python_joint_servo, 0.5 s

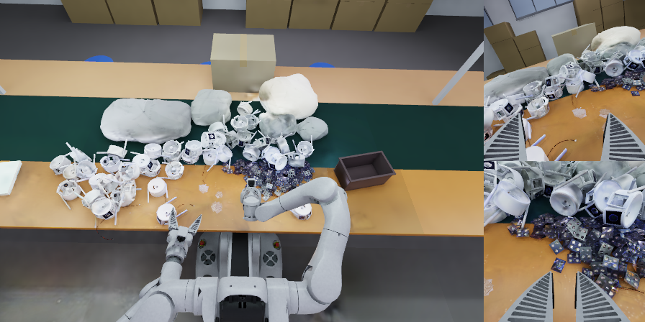R joints 22 -22 -137 -123 141 31 -62, 561 -48 108, 65 -3 -76, -1 -100 3, 33. L joints 167 45 -24 -165 -27 19 33, 370 253 227, 94 -2 -35, -12 -95 -28, 118. Camera -92 16 1373, 55 -1 -83, 1 -100 2
right.servo_j([0.380, -0.384, -2.390, -2.150, 2.453, 0.541, -1.076])
right.gripper.move(0.033)
left.servo_j([2.907, 0.785, -0.413, -2.887, -0.468, 0.330, 0.584])
left.gripper.move(0.118)

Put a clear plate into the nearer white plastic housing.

right.servo_j([0.259, 0.234, -2.533, -1.827, 2.825, 1.108, -1.106])
right.gripper.move(0.034)
